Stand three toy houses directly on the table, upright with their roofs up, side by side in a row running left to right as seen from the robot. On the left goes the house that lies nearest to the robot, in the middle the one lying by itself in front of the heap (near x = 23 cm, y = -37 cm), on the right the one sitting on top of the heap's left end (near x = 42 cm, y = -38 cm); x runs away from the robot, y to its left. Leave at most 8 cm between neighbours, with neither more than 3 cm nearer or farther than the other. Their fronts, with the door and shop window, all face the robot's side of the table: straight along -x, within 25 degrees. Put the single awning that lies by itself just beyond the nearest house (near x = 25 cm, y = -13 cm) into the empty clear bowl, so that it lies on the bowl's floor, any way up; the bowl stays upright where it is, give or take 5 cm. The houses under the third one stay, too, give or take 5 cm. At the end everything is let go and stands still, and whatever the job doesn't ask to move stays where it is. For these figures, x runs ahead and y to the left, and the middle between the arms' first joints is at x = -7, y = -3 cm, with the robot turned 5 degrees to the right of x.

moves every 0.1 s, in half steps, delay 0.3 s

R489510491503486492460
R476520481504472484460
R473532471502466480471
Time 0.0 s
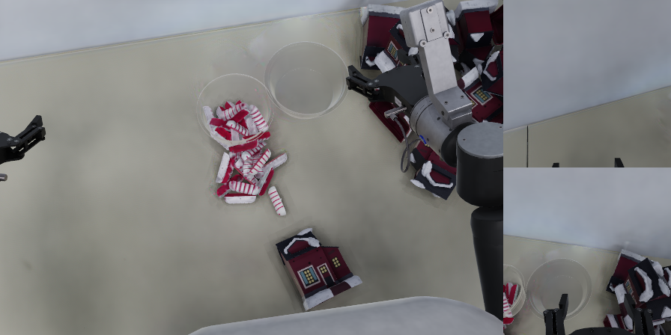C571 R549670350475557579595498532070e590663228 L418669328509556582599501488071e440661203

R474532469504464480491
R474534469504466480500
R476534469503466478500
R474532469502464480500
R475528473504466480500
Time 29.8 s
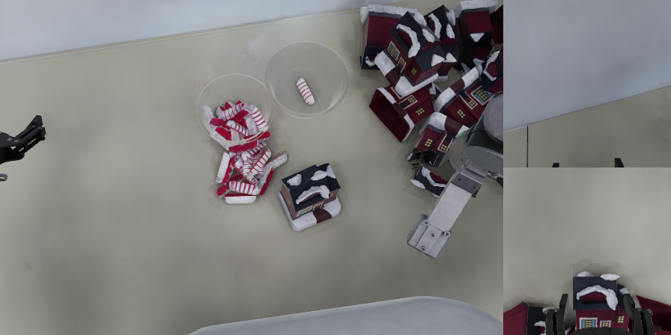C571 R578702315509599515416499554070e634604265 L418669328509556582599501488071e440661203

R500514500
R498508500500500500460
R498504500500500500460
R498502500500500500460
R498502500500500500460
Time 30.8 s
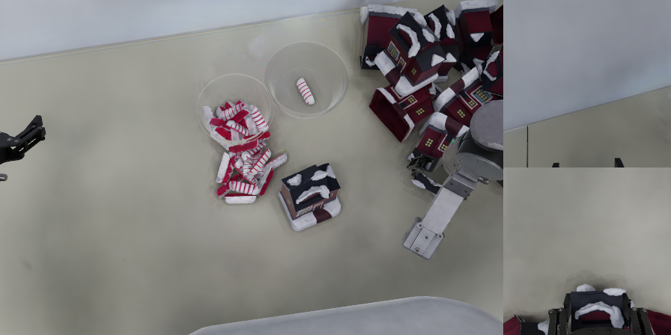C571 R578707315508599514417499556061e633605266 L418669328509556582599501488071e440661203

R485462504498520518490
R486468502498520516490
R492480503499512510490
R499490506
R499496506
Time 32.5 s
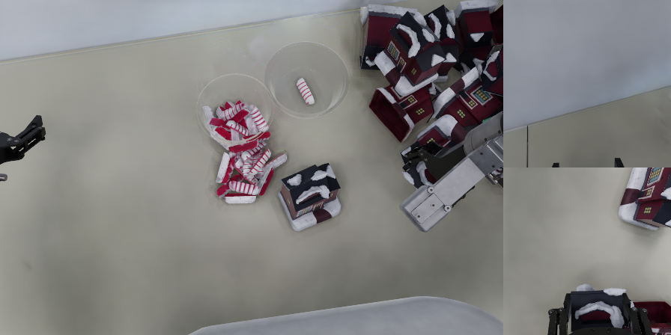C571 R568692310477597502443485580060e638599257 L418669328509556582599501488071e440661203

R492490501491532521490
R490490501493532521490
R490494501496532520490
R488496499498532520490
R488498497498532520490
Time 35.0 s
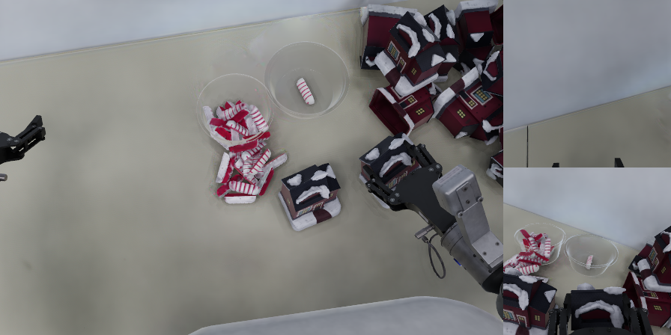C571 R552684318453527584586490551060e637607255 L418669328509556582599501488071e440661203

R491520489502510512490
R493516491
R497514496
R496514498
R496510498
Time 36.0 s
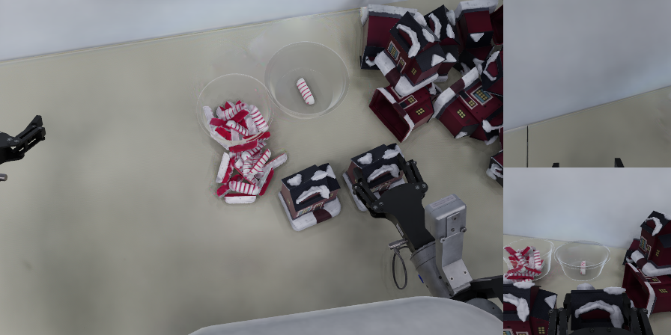C571 R550690317462517591592500538069e631622259 L418669328509556582599501488071e440661203

hold
hold
R512496471
R521492444
R523498446
R520474472502490500500
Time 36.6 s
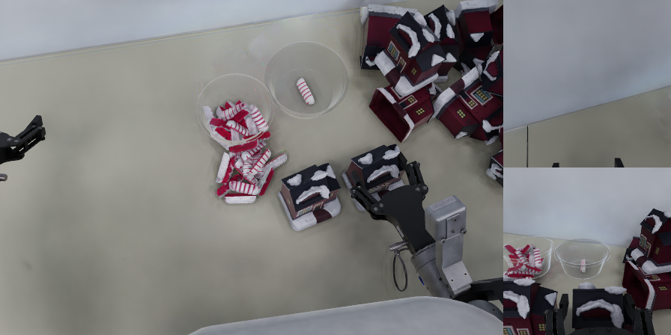C571 R551689315462516591592500539070e632621257 L418669328509556582599501488071e440661203

R519444492508480499500e534432470
R523438529515474494500e529426473
R519446555519472492500
R519452571522474489500
R515458572520476486500
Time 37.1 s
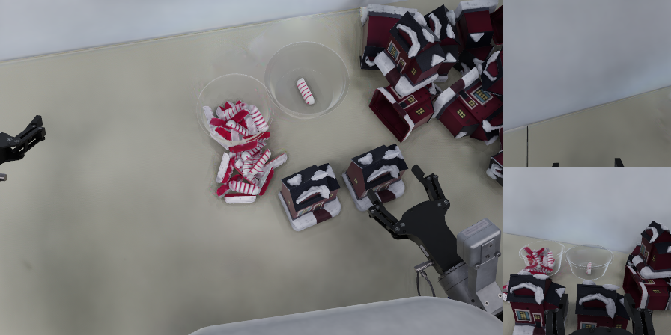C571 R555681310450513586586497551070e637612252 L418669328509556582599501488071e440661203

R511468554515484490500
R509470554516486486500
R507472561515480480500
R510476552512488485500
R512476550510488481500
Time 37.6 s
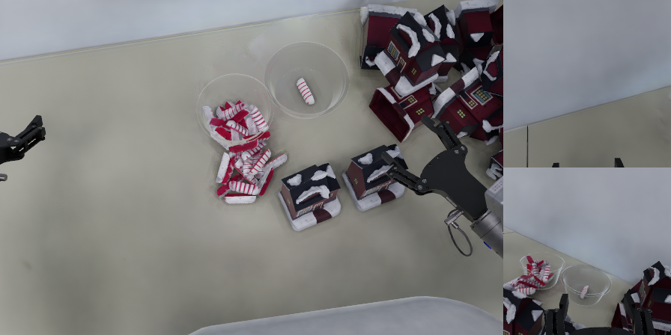C571 R557673323434508575572481566070e639603250 L418669328509556582599501488071e440661203

R506480553508482471500
R514470568510484467500
R510470562508486467500
R509474556504486466500
R508476551502486468500
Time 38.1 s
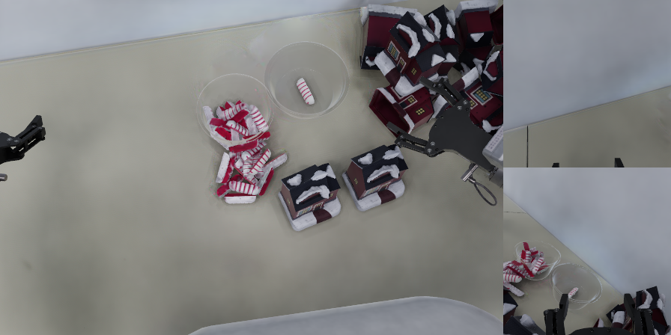C571 R558669336426520564554461575070e640599249 L418669328509556582599501488071e440661203

R508476549500488468500
R506478547498488466500
R501478542498486466500
R499480540498486468500
R499482538496488469500
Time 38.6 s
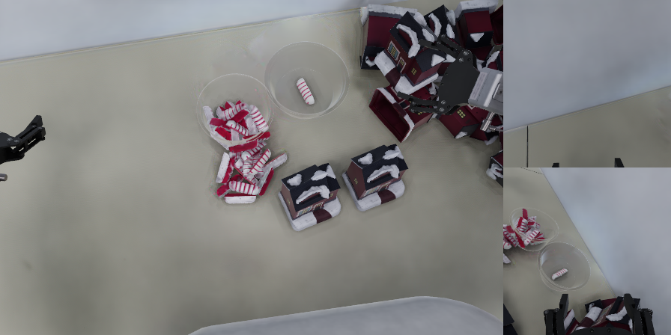C571 R561667347429545554529450581070e640597250 L418669328509556582599501488071e440661203

R500482536494488469500
R498482534494488467500
R496482536494488467500
R494484532492486469500
R494486530490486470500
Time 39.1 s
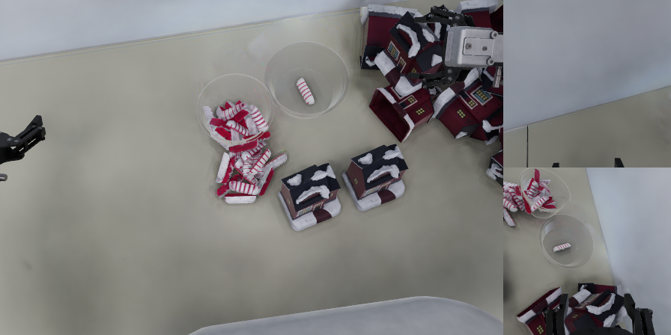C571 R563665355442570541503451587070e637600258 L418669328509556582599501488071e440661203

R494488530490488470500e462520566
R495488528490486469500e455514567
R491492523488486470500
R493494523488486470500
R493496521488486470500
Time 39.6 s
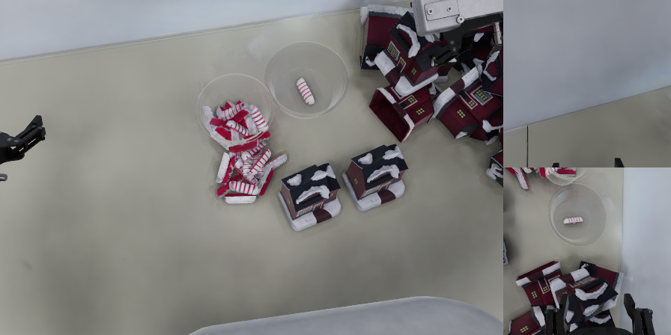C571 R565664360463589526478464591070e629603273 L418669328509556582599501488071e440661203

R494498517486486470500
R492498513486486470500e438426561
R498496516486486468500
R508494519488486466500
R506496513488486466500
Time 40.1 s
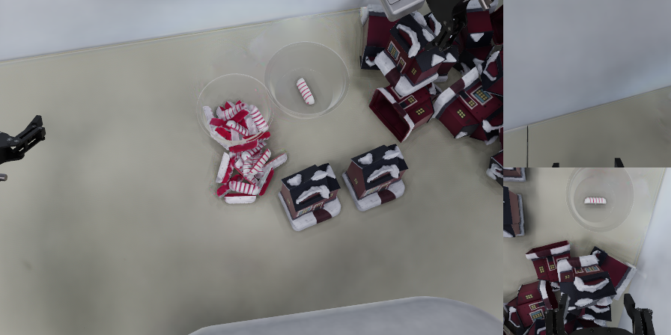C571 R564666363486599509460486591070e615598288 L418669328509556582599501488071e440661203

R505496509495492479500
R503492508501496492500
R501496504
hold
hold
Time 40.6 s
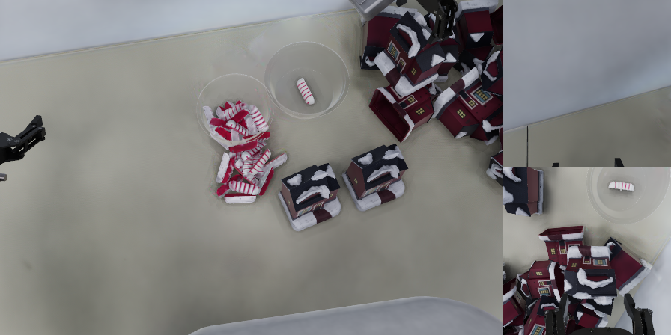C571 R565666365505600501451502587070e601583297 L418669328509556582599501488071e440661203

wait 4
R498516500504500499500
R498532500508500499500
R503548494
R509554495e491502505
R508548497e485496506
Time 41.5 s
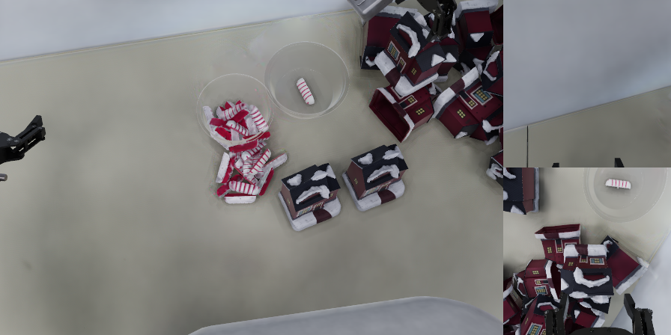C571 R564668366506600505450499587070e600583297 L418669328509556582599501488071e440661203

R510532501
R504518502
R500516498
R500510498498500500460
R500504498498500500460e492492503
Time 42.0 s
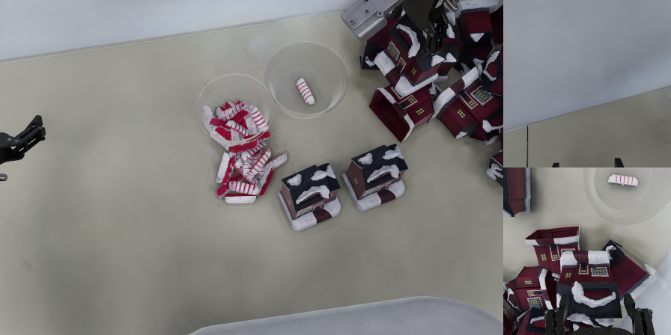C571 R566677366506600505451499587070e599584298 L418669328509556582599501488071e440661203

R500502498500500500460e494492501
R502502498500500498460
R500502498500500498460
R501494494498496502490
R501486492496492503490
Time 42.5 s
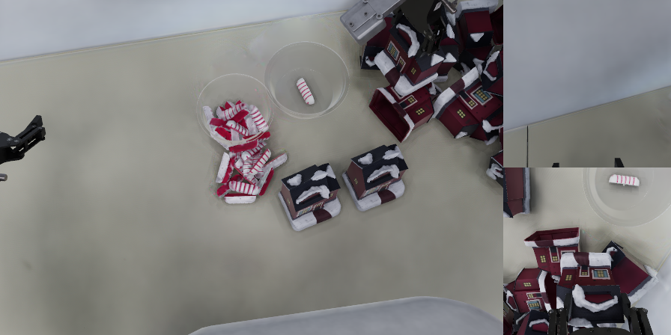C571 R566678366506600504451499587060e599583298 L418669328509556582599501488071e440661203

R503472488495486507490
R501460488497482510490
R504464484497484508490
R504472482497488508490e514472488
R503484490500494504490e505478493
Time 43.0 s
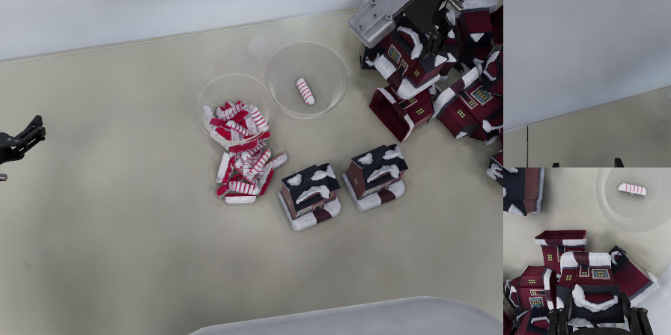C571 R566674363502600501442501581060e601582297 L418669328509556582599501488071e440661203

R508492501
hold
hold
hold
hold
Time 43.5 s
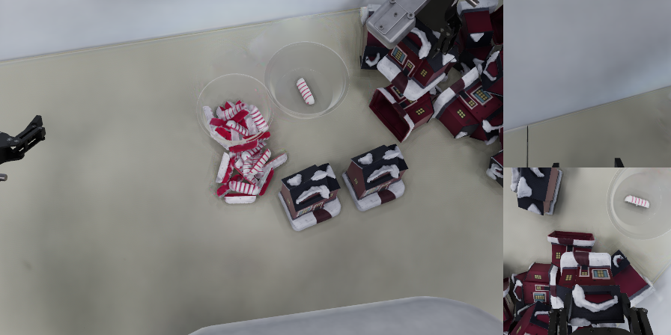C571 R566671361499600499437500578060e603579295 L418669328509556582599501488071e440661203

hold
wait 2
R507486475498488504490
R514474449497476506490
R516474456499480506490
R516478452499480506490
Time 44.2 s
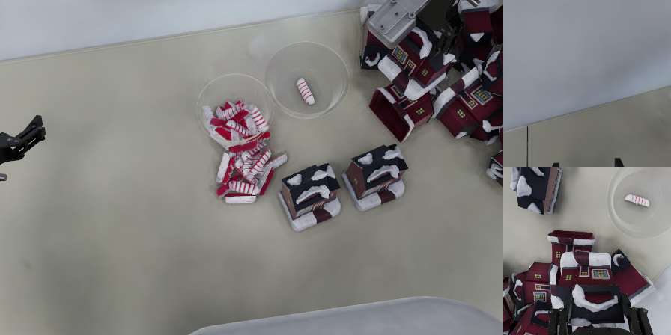C571 R566670359498600499435499576060e606578293 L418669328509556582599501488071e440661203

R520480440499474506490
R519482442497476506490
R519484442499474506490
R522488436501470506490
R519492448500476504490
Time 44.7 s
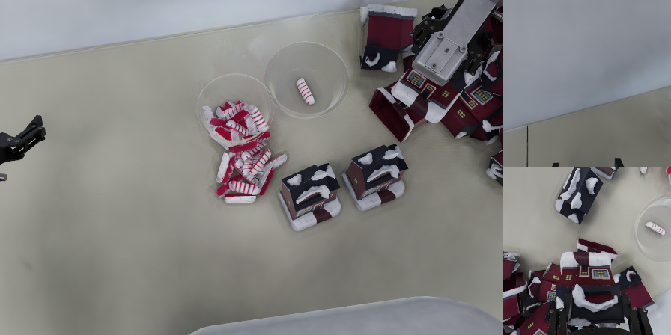C571 R571665345493600496420497560060e617576284 L418669328509556582599501488071e440661203

R518498450501474504490
R519502442503464504490
R518510440501462504490
R514514449504462502490
R511524459504462500490
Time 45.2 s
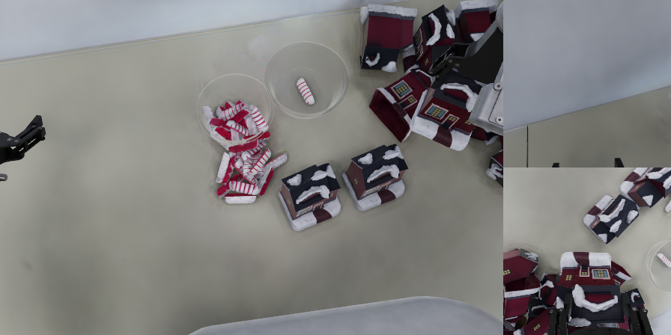C571 R576664330490599496407493535060e627579273 L418669328509556582599501488071e440661203

R508530465504462499490
R507538473504462497490
R505544476502464496490
R502544484502468496490
R499544490502472496490
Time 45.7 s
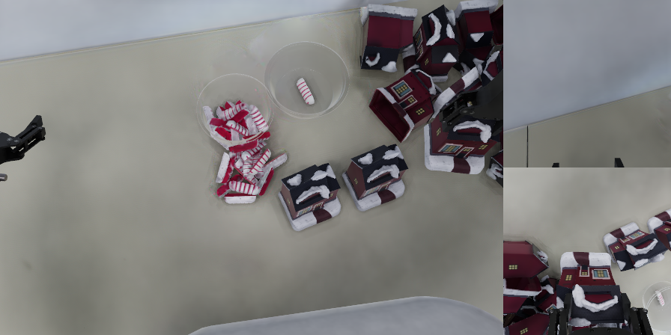C571 R579670321493600497400493500060e633583266 L418669328509556582599501488070e440661203

R499540494500478496490
R499536496499480496490
R498532500500482496490
R498530500500486498490e495516511
R498528498500488498490e495514509
